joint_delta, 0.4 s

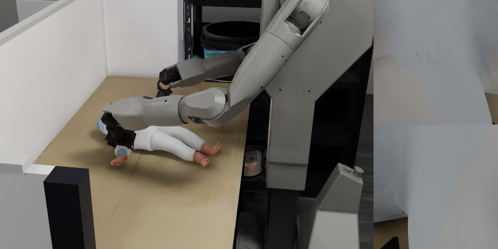R joints -16 -29 35 85 6 -44 43, 573 -116 42, 27 40 -88, 84 -54 1, 56. L joints 37 23 -47 -55 -17 2 71, 642 114 38, -8 -48 -88, -99 16 0, 54. Torso joints -240. Base. Camera 136 1895 1010, 13 -89 -43, -99 -14 0

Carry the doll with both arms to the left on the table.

R478490502574503414521460 L501550523403519541548459
